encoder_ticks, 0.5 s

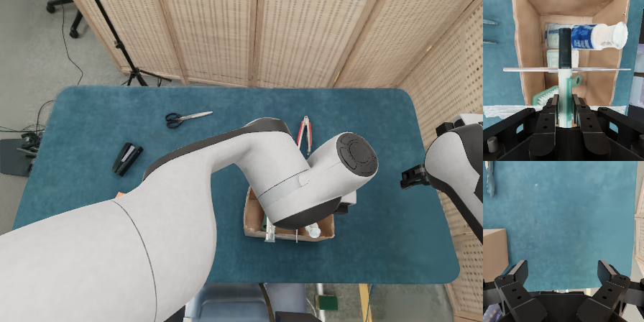R joints -9 -11 -15 -135 -4 124 -66, 430 -450 263, -1 0 -100, -1 -100 0, 85. L joints -9 13 -41 -119 17 121 -14, 384 -137 196, 0 15 -99, -100 0 0, 16. Camera 229 -33 852, 37 2 -93, 6 -100 0
1944,1928,1875,515,2003,3458,1295,85,1950,2201,1585,697,2242,3428,1892,16

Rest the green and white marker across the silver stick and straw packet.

1944,1928,1875,515,2003,3458,1295,85,1946,2208,1588,694,2244,3431,1892,0
